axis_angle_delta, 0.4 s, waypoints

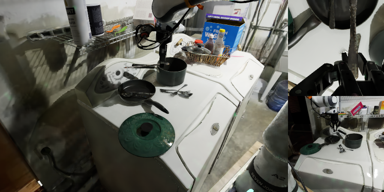R 568 -10 190, 0 -1 -100, 72 -70 1, 19. Camera 14 523 541, 65 -49 -58, -60 -80 1

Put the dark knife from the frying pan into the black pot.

position: 5.8 -10.4 3.0; rotation: -0.38 0.06 0.92 30.4; gripper: 0.0
